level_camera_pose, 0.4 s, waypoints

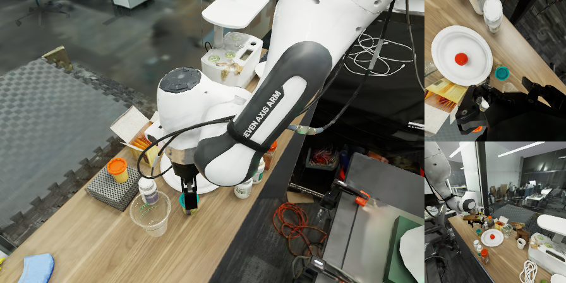R -58 623 379, -2 100 0, 16 0 -99, 83. Camera 723, 0 75 66, 100 0 0
R485656345498600500516500401083

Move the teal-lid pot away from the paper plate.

R485670346500600500515500401083
